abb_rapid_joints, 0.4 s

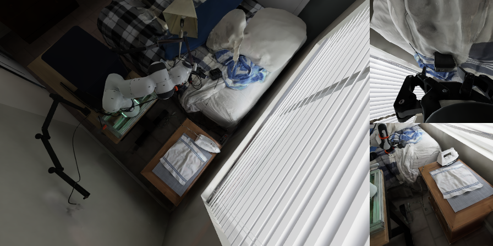R joints 36 65 41 -99 -143 122 104, 296 700 380, 67 55 -50, -74 54 -39, 87. Camera 616 -35 1624, -15 18 -97, 78 62 0
MoveAbsJ [36.4,65.3,40.5,-99.4,-143.4,122.1,104.1], vmax, fine, tool0;
g_MoveTo 87.4;

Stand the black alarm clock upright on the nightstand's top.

MoveAbsJ [38.2,68.3,39.2,-96.2,-144.2,124.2,103.7], vmax, fine, tool0;
